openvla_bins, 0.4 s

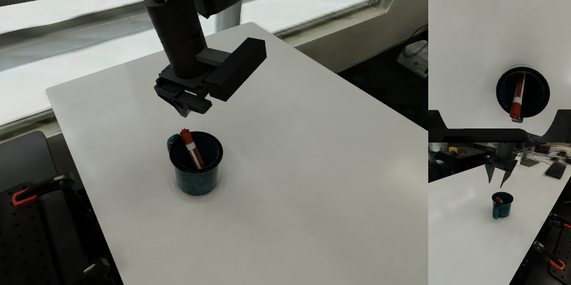R -41 -71 487, 25 62 75, -61 70 -37, 47. Camera 504, 3 -65 -76

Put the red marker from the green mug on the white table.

128 131 132 129 132 147 164
